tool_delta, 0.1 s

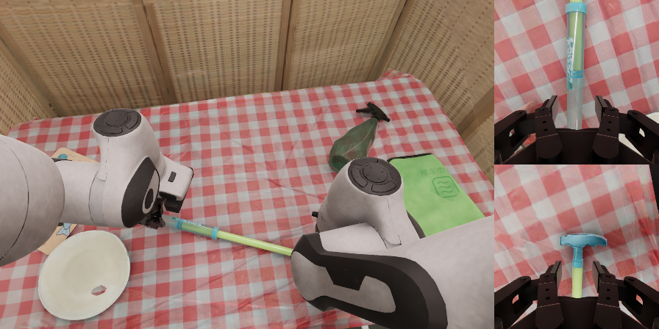R 172 692 215, 0 100 0, -23 0 -97, 38. L -192 695 304, 0 100 -1, -23 -1 -97, 46. Camera 777, 1 85 53, 100 -1 0

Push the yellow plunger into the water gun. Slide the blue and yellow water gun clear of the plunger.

R498501525500500500499 L498501525500500500501
